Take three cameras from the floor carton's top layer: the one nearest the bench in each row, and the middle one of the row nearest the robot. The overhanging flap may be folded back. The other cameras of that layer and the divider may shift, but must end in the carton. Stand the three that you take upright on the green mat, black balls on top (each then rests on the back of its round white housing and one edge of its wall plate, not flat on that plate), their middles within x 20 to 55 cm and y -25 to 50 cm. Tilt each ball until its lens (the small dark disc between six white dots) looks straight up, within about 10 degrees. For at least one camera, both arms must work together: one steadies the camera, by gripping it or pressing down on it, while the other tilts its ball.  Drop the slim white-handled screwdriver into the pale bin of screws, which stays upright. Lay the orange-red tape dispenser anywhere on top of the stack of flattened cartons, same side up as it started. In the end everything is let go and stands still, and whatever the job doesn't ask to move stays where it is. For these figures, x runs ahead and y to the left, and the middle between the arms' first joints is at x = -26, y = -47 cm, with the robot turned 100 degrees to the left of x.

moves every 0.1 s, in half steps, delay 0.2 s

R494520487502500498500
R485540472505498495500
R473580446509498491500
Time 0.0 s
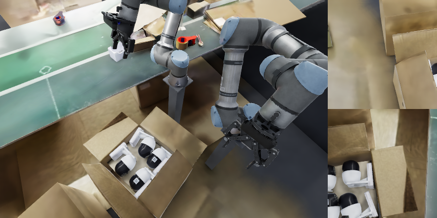C558 R444646418465589470435500576087 L556641291463586464433503574087

R462614423512498486500
R452642404515496481500
R449660393517496479500
R444672387519496479500
R443678383519496479500
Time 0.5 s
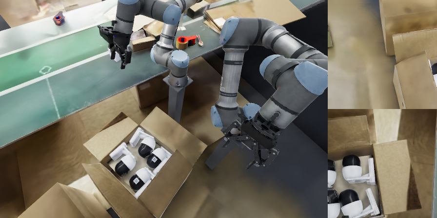C558 R440658409470592474434500575087 L556641291463586464433503574087

R443680383521496478500
R443680383521496477500
R443680381521496477500
R441678380519496477500
R441682384519494479500
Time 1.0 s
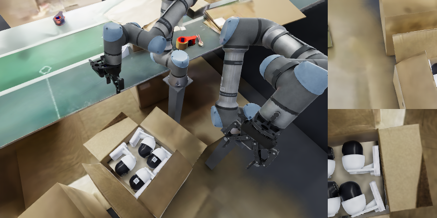C558 R431684392482597483433500574087 L556641291463586464433503574087

R444684387519494479500
R447690395517496479500
R452694402517496481500
R458702413515496481489
R462706423514496484489
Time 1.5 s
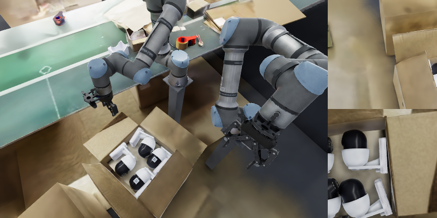C558 R423711375493600493431501572087 L556641291463586464433503574087

R468712436514496484489
R473716446512498486490
R476718453512498486489
R479720459510498488490
R480720461510498488490
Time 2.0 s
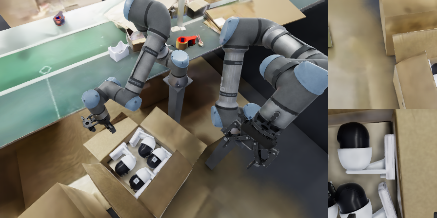C558 R418742363502600500429501571076 L556641291463586464433503574087

R480720463510498488490
R482718464510498488493
R482714464510498488494
R485686470509498491493
R486658474507498491490
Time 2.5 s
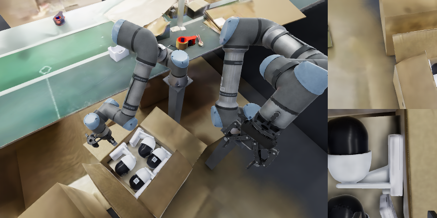C558 R415775357509599506429502570066 L556641291463586464433503574087

R491610483505498495500
R494570489
R497538494
R497518496
R498508498
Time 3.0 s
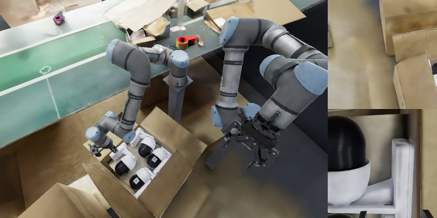C558 R413796354512599510428502570056 L556641291463586464433503574087

R498504498
hold
hold
hold
hold
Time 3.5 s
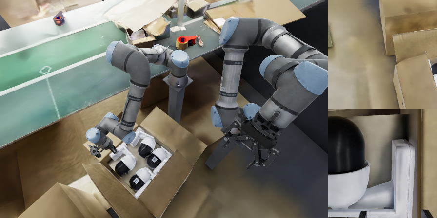C558 R413798354512599510428502569056 L556641291463586464433503574087

hold
R496516503501500496500
R491530506505500493500
R482558513510500488482
R475580520516500485482
R475594520518500485482
R476602518516500487490
R484596513511500490500
R489588510507502495500
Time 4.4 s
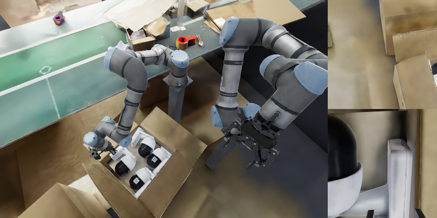C558 R410807355518597515428502569040 L556641291463586464433503574087

R495576507
R497568505
R502558500
R507550495
R514542488
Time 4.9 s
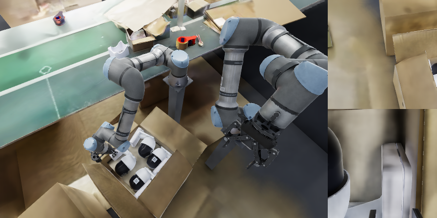C558 R409819356521596519428502570038 L556641291463586464433503574087

R522536482
R500500500
R500500500
R493496507
R493496507
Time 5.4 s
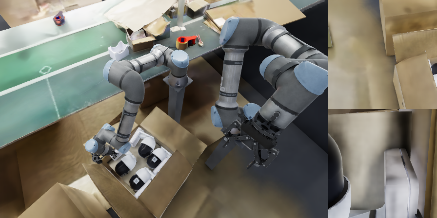C558 R409822355521596519428502570038 L556641291463586464433503574087

R493496505
R493496505
R495496505
R496498503498500500462
R500498500498500500462
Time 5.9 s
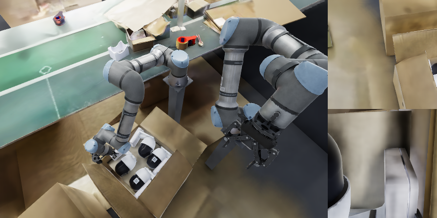C558 R409822355521596519428502570038 L556641291463586464433503574087

R504496497498500500462
R505496495
R514496488500500500475
R516496485500500500475
R514496488500500500475
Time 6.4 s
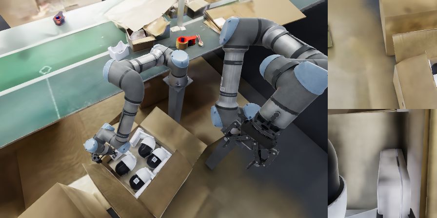C558 R408822356520596519428502570025 L556641291463586464433503574087

R511496490
R507496495
R505498495
R504498497
R504498497
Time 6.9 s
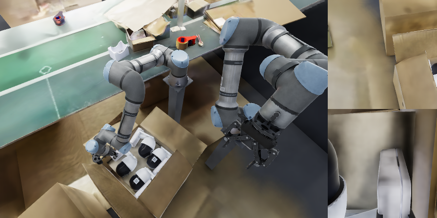C558 R410822354520596519428501570025 L556641291463586464433503574087

R504498497
R502498498
R502498498
hold
hold
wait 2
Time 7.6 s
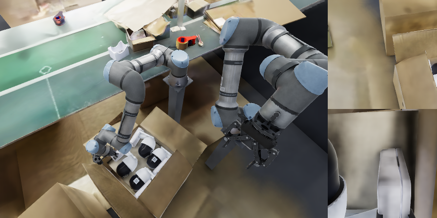C558 R411822354520596519428502570025 L556641291463586464433503574087

hold
R502500498
R507500493
R511500490
R516502485
R514502488502500498514
R511502490502500498512
R507502495502500498512
R503502495500500500512
R502504500500500500507
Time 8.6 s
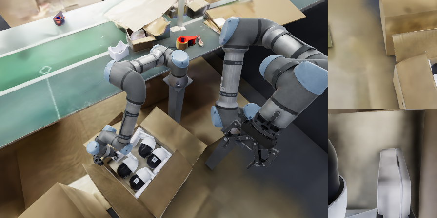C558 R412822352521596519428502570027 L556641291463586464433503574087

R502506502
R502506502
R502504502
R503504504
R502502502
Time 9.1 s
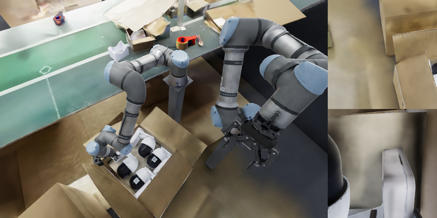C558 R412821351521596519428502570037 L556641291463586464433503574087

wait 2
R500510502
R500520502
R501528504
R501534504
R498534500
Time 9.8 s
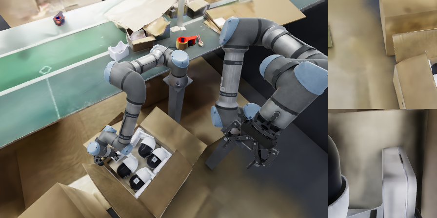C558 R413823352521596519428502570037 L556641291463586464433503574087

R498536500
R496534499
R496534499
R496526499
R496516499
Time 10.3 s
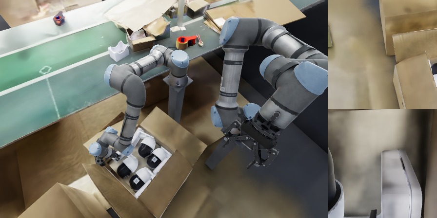C558 R413829353521596519428502570037 L556641291463586464433503574087

R496508499
R496504499
R496502499500500500463
R496502499500500500463
R498502500500500500463
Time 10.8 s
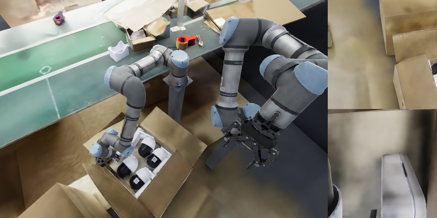C558 R413831352521596519428502570037 L556641291463586464433503574087

hold
R500500498500500500475
R500500498500500500475
R500498498500500500475
hold
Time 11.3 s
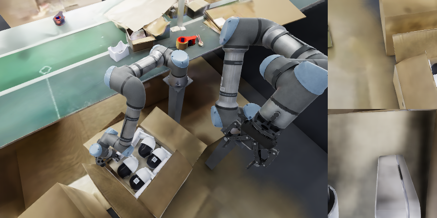C558 R413831352521596519428502570025 L556641291463586464433503574087

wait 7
R500484500
R500468500
R500428500
R498392502
R498348502
R498316502
R494292503499504506490
R490280504500506510490
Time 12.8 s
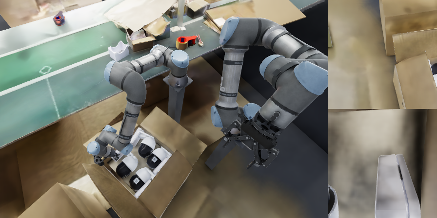C558 R413820352521596519428502570025 L556641291463586464433503574087

R482274503498512523490
R474272502497516533490
R468272501494522541490
R462272500495524547490
R460272500494526552490
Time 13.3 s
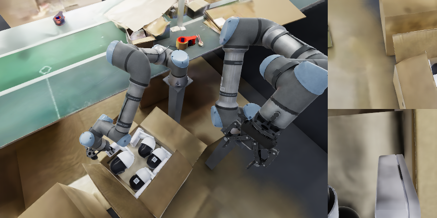C558 R411787352514597518431497573025 L556641291463586464433503574087

R457270499492528554490
R457270499493528556490
R456270501493530556490
R454270503493530558490
R452270506493530558490
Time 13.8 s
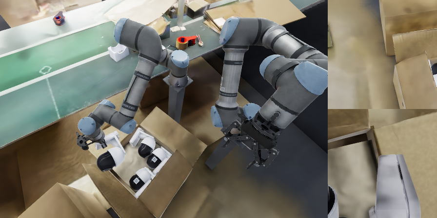C558 R405753351490598514445482581025 L556641291463586464433503574087

R440276520494532562490
R428282534492532564490
R404306562493534568490
R384326587491536570490
R366368616493536568490
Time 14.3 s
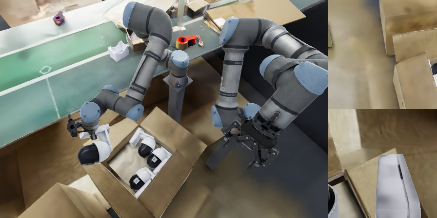C558 R397720353462592515466471589025 L556641291463586464433503574087

R352400637491536568490
R342438654492534564490
R340466665494532562490
R339486671493530560490
R339500675495530557490
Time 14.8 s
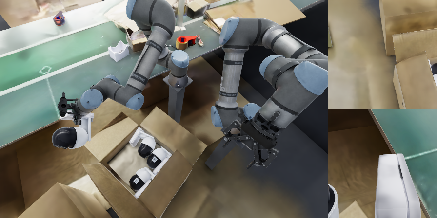C558 R377701369436574520493468594025 L556641291463586464433503574087

R342508677495530556490
R342510679495530556490
R342512681495530556490
R344512680495530556490
R350520676494528552490
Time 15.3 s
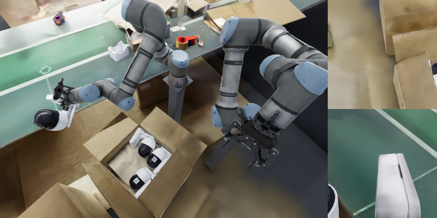C558 R352700393421554529516473595025 L556641291463586464433503574087

R355524669496528549490
R373548644496522539490
R390568623497518531490
R417578590499512520490
R437582565500508512490
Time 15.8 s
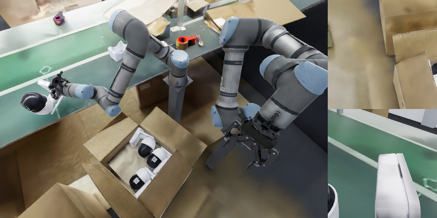C558 R330703417414533538534482592025 L556641291463586464433503574087

R460562543499504506490
R476542526
R486524516
R494514511
R497508509
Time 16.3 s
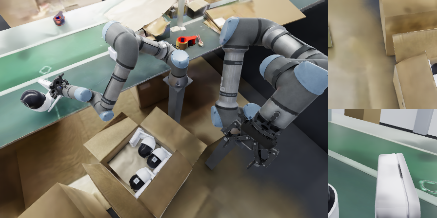C558 R321713426413528541539485591025 L556641291463586464433503574087

R499504506
R499500504
hold
hold
hold
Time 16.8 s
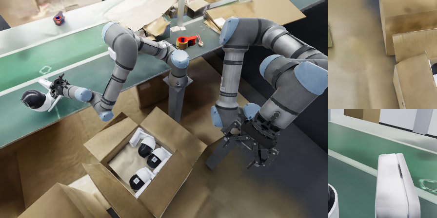C558 R321715427413528542539486591025 L556641291463586464433503574087

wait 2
R501512496500500502490
R501528494
R501542494501498504490
R501554492
R501552494
R501546494
R501534496
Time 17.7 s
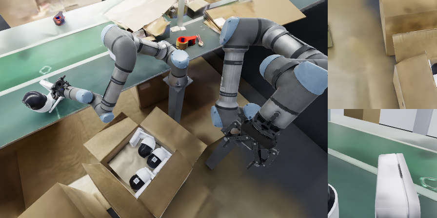C558 R320719427413526542539486591025 L556641291463586464433503574087

R501522496
R500514498500498502519
R500508498500498502519
R500506498500498502519
R500504498498498500519
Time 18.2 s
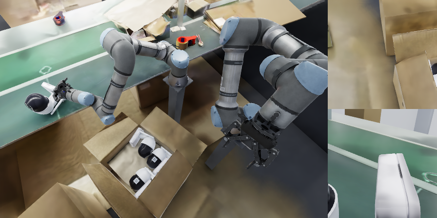C558 R321723427413526541539486591025 L556641291463586464433503574087

R500504498500500500512
hold
hold
hold
hold
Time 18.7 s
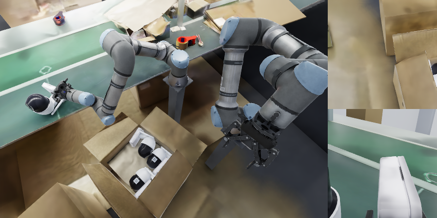C558 R320724426412525540538487591044 L556641291463586464433503574087

hold
hold
hold
hold
hold
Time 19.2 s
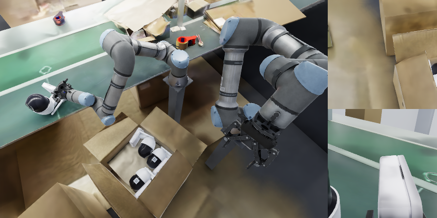C558 R320724426412525541539486591043 L556641291463586464433503574087

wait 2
R506484497498500498500
R513470494497500496500
R524440488494500491500
R534416485492500487500
R536388470484502476500
R534368458479502467500
R525360437471504456500
R516360421465506445500
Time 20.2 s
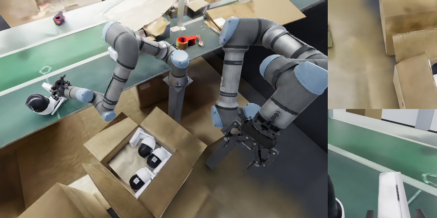C558 R323714424414532540538488592043 L556641291463586464433503574087

R502384396460508439500
R489408376457508434500
R478442360457508434500
R468468349459508434500
R467486368465508443500
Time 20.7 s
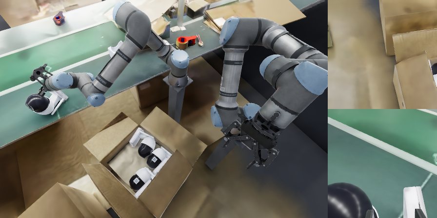C558 R324696410427560533537494593043 L556641291463586464433503574087

R470502385472506452500
R480504422481506467500
R489506453489504480500
R494506477494502489500
R496506490497502494500
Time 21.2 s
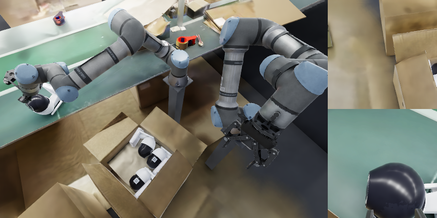C558 R319693390448582523539499592043 L556641291463586464433503574087

R498504498
R498504500
R498504502
R498504502
hold
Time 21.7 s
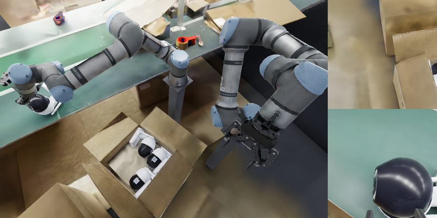C558 R318694388451585521540500592043 L556641291463586464433503574087

hold
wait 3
R487508496
R474518492
R451534485500502500491
R430546481500502500491
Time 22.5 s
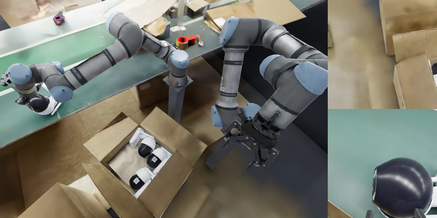C558 R318694388451585522540500592043 L556641291463586464433503574087

R415558477500504500484
R405566475500504500485
R403570475500504500486
R405572476500504500487
R429566489500504498493
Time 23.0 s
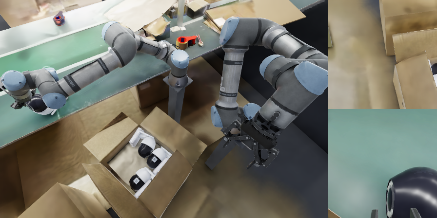C558 R308701385452585522542500591031 L556641291463586464433503574087

R453562499500504498494
R477536508
R492512513
R503490518
R507474521
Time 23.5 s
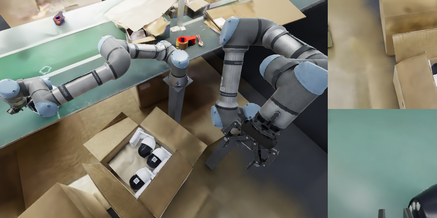C558 R298710384452585523543500590021 L556641291463586464433503574087

R512466526
R515458530
R517460534
R518462538
R518466540
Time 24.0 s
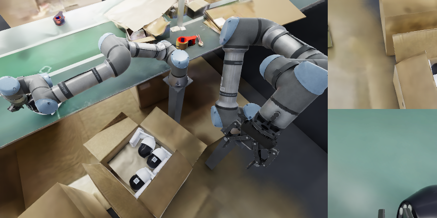C558 R299708387453585524544499590021 L556641291463586464433503574087

R521470541
R521474543
R521478545
R522486547
R524490547
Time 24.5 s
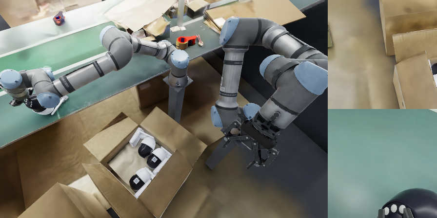C558 R301704393453585524544499590021 L556641291463586464433503574087

R521496545
R521500541
R515500530
R511500520
R506486511
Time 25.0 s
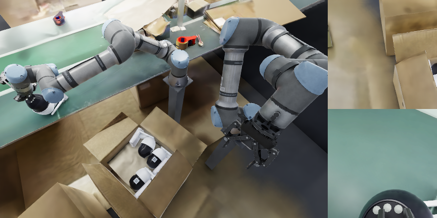C558 R305704400453585524544499590021 L556641291463586464433503574087

R503474506
R521450491
R539430478
R563414462
R581410449
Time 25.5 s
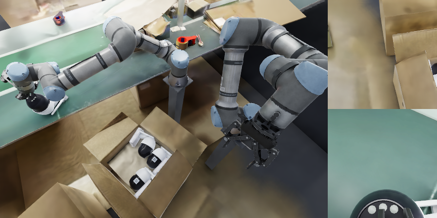C558 R306702402453585524544499590021 L556641291463586464433503574087

R581422451
R574432454
R554452467
R535468478
R520480487
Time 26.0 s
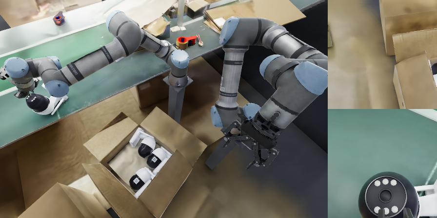C558 R316691395453585523544500590021 L556641291463586464433503574087

R511488492
R507492495
R504494497
R502496500
hold
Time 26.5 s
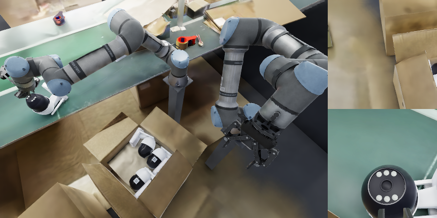C558 R319688393453585523544500590021 L556641291463586464433503574087

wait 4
R524504496501492496500
R549506492503484493500
R599510486504468485500
R642512478507454479500
R678516474507442470500
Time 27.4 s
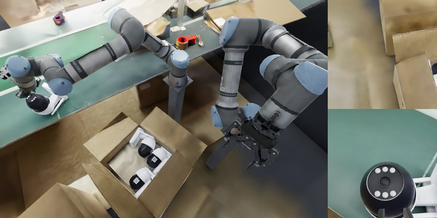C558 R322688393453586523541498591021 L556641291463586464433503574087

R702518472509434466500
R716518470511430464500
R724518469511426464500
R728520470510426462500
R730522470512424462500
